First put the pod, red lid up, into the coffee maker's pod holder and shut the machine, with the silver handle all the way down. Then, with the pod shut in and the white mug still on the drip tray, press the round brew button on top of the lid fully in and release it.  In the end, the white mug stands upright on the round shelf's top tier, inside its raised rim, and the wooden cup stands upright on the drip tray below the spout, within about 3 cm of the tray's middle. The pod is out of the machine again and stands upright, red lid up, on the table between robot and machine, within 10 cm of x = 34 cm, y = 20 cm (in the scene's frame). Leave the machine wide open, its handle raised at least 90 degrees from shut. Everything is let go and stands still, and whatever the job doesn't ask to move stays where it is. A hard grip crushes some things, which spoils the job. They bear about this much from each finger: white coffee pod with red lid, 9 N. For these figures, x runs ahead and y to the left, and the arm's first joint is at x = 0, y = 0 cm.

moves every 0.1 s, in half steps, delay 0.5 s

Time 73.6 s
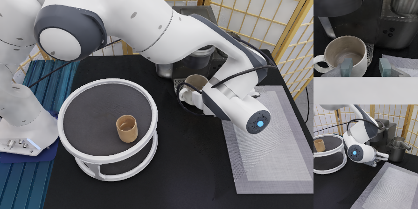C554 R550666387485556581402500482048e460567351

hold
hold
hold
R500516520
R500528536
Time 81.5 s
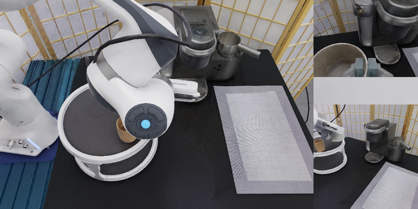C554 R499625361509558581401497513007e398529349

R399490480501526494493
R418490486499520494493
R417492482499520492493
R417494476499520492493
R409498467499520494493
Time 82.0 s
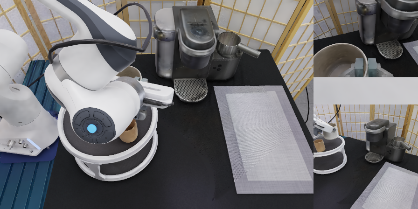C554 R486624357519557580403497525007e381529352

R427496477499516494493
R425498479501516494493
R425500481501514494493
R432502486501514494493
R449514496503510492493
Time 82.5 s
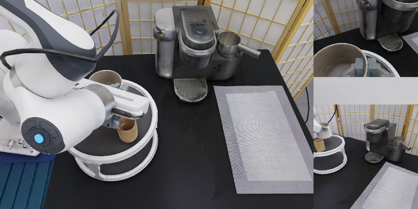C554 R473625350528557577407497536007e368532356

R467526510503506492493e475514527
R478522519501502492493e484510520
R486528518499500492493
R494530515499500492493
R497534512499500492493
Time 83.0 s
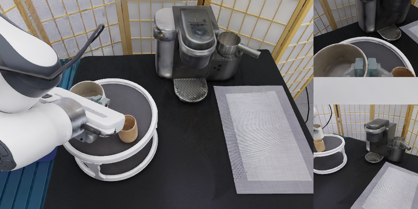C554 R462628342534558574410497544007e360535361

R499530510499502492493
R501528510499502492493
R503526510501502492493
R505524509501502492493
R505526509501502492493
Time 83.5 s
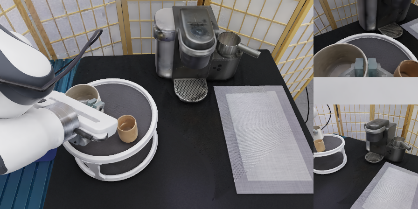C554 R459632343534557575410497544007e359535362

R505526511503502492493e524490495
R505526511503502492493e524490497
R505520511501502492493
R505516509501504492493
R505510509501504492493
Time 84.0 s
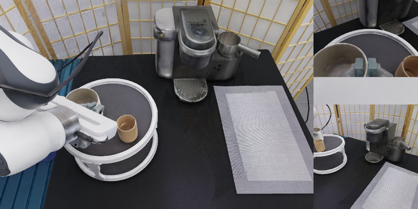C554 R459635343534558574410497543007e362534361

R505508509501504492493
R505506509501504492493
R505506509501504492493
R503508508499502492493
R501506506
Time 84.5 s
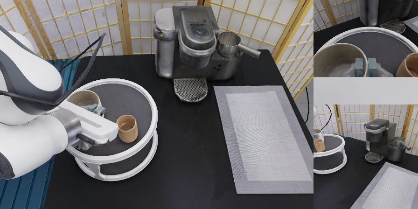C554 R459638343533557575410496543007e365533360

R498504504
R498504504
R497504504
R497504504
R497504504500500500529
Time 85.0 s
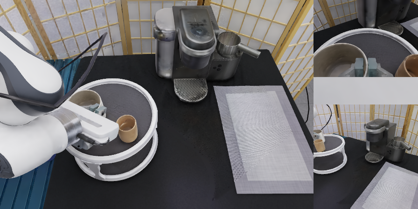C554 R460638344536556575410499544007e365533361

R497504504500500500529
R498504502498500500520
hold
R502494498
R502494498
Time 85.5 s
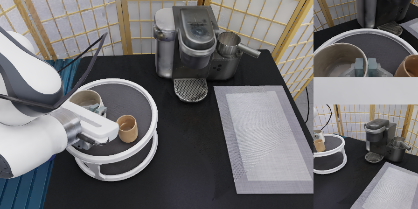C554 R460638344537556575410500544014e365533361

R502494498
R502474498
R502456498
R502426498
R500402500
R507406487502488504513
R511422475500478504513
R525452457499464506523
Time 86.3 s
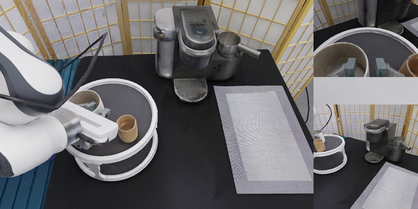C554 R460639344537556574410501544034e364534362

R539478443501456510518
R554504429503448512517
R561526422504448514509
R555538425504454514500
R548544432504460514500
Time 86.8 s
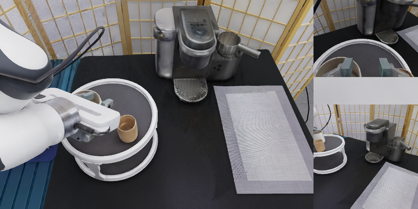C554 R463623342535556575408505539056e362535363

R537538441504466514500
R526530451501472512500
R517522458501476510500
R512516464501480508500
R506514467501482508500
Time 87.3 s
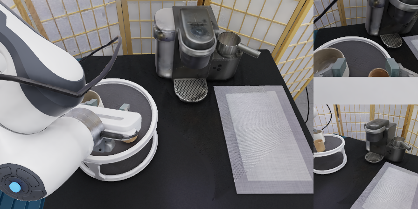C554 R472623333516556581401505516072e380530351

R502516469501482510500
R503516471501484510500
R503518471501484510500
R503520473501484510500
R497518478501486510500
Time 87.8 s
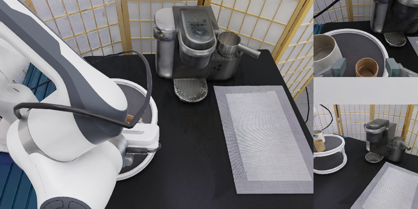C554 R478625327507556582400504506072e396529344

R494518481501488510500
R492516483501490510500
R490514485501490508500
R488512485501490508500
R488512487501490508500
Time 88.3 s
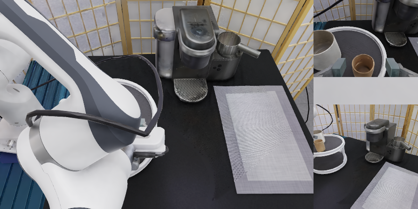C554 R480626325504556583400504502072e400530343

R493512489501494508500
R497510492501496506500
R500506496
hold
hold
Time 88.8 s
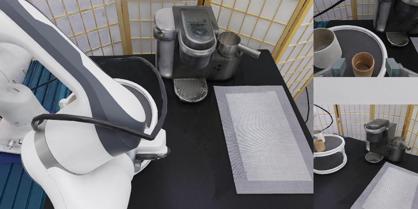C554 R479627324501556583400502499072e403530341

R498496500
R498496500
R498496502
R498496502
R498496502
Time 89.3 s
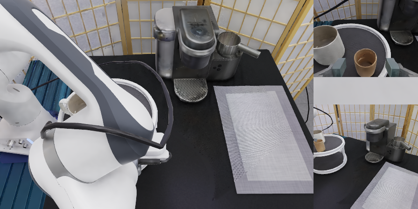C554 R479628323497555583400499497072e406531340

R498496502
R498496502
R498496502
R498496502
R498496502
R498496502
R498496502
R498498502
hold
R496502502
R496502502
R496502502
R496502502
hold
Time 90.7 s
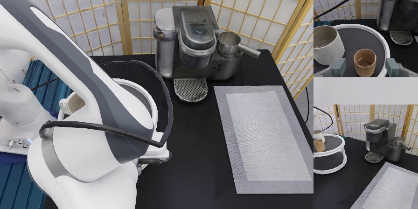C554 R479628323497556583400500497072e405531340

hold
hold
hold
hold
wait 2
R503520508
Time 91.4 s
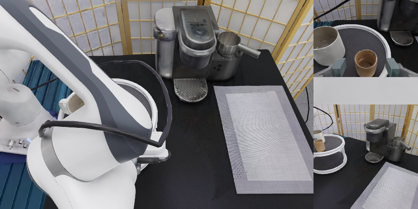C554 R479628323497555583400500497072e405531340

R504538518
R505554526
R508560531
R513550527
R515544526
R519538526
R519536526
R521530522
R520528520
R520526518
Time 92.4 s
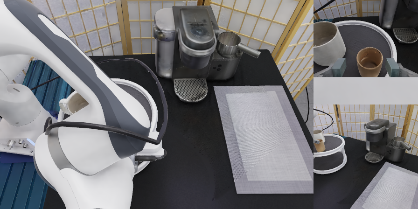C554 R477635327497557582400498497072e405531341

R518526518
R519528520
R519528522
R518524518
R518520512
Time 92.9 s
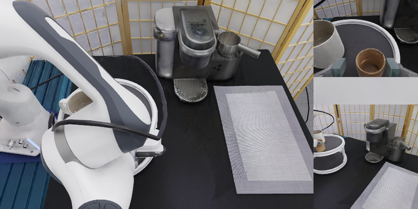C554 R477638330497557582400498497072e406531341

R519516508
R519514506
R521514506
R521514506
R517514504
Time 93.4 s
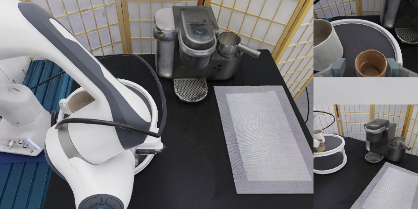C554 R476640333496557582400498497072e406531342

R512514503
R508510499
R506504497
R505498495
R505494493
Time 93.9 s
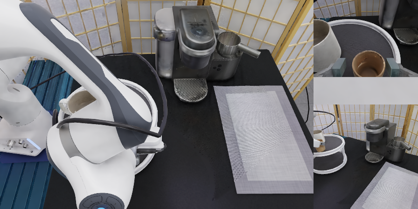C554 R478640333498556583400500498072e406531341

R503494496
R502496498
hold
hold
hold
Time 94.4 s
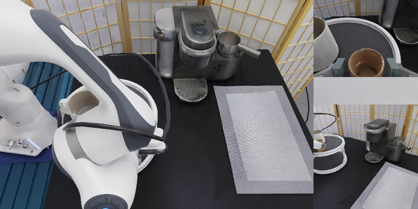C554 R479642334498556583400500497072e409531341

hold
hold
hold
R496498500
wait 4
R498498498498500500495
R498500498498500500495
R498500500498500500491
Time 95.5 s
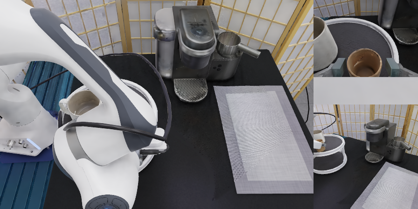C554 R479642334498555583400500497072e409531341

R498500500498500500491
R498500500498500500491
R498500500498500500491
R498500500498500500491
R498500500498500500491
R498500500498500500491
R498500500498500500495
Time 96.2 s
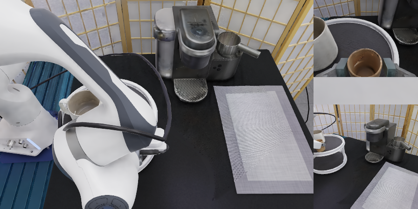C554 R479642334498555583400500497058e409531341

R498500500498500500495
R498470500498500500495
R498442500498500500506
R520432518
R540428535
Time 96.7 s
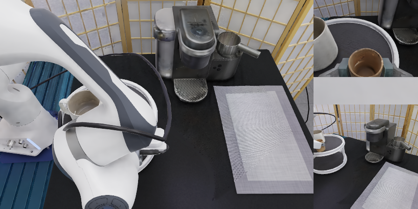C554 R479642334498555583400500497053e408531341

R559446553
R572466566
R583484571
R564494551
R570502546
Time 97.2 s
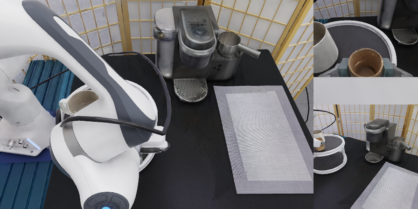C554 R481637334498557582400499498053e407531342

R576506545506502499500
R589510554506502499500
R575510541
R580512545
R584512548
